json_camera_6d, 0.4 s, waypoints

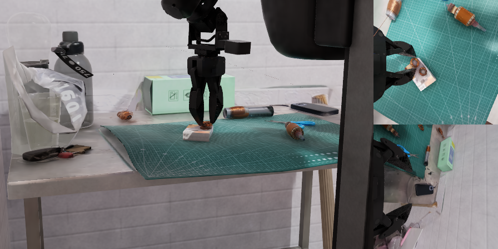R 495 -187 1381, -41 43 80, 86 -10 50, 92. L 50 -10 1246, 1 98 21, -76 14 -64, 35. Camera 292, 0 -98 -22
{"right": {"position": [0.495, -0.187, 1.381], "rotation": [-0.296, -0.898, 0.327, 0.862, -0.104, 0.496], "gripper": 0.092}, "left": {"position": [0.050, -0.010, 1.246], "rotation": [0.654, 0.156, -0.741, -0.757, 0.145, -0.637], "gripper": 0.035}}

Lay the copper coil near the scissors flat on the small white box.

{"right": {"position": [0.495, -0.187, 1.381], "rotation": [-0.296, -0.898, 0.327, 0.862, -0.104, 0.496], "gripper": 0.092}, "left": {"position": [0.050, -0.014, 1.245], "rotation": [0.654, 0.157, -0.740, -0.756, 0.143, -0.639], "gripper": 0.048}}
